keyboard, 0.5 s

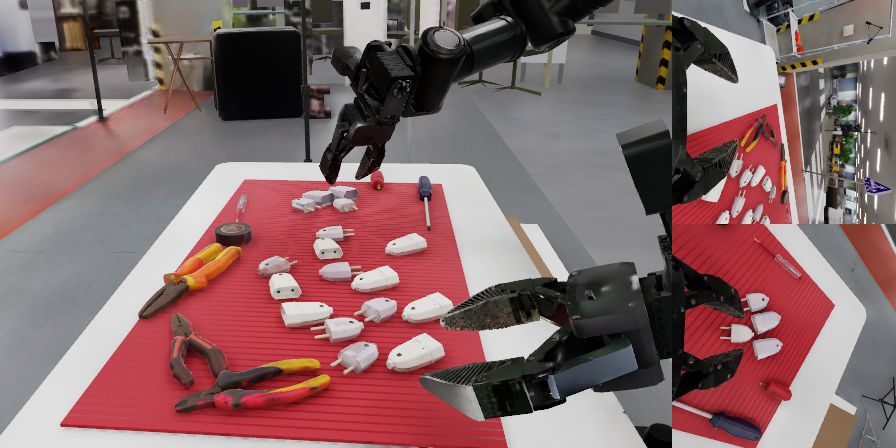R 16 334 1086, -24 85 47, 89 0 46, 50. L 66 269 414, -88 37 30, 32 0 95, 86. Camera 395, 0 36 93, 100 0 0

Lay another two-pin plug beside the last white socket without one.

R> a1 f35 w1 L> x1
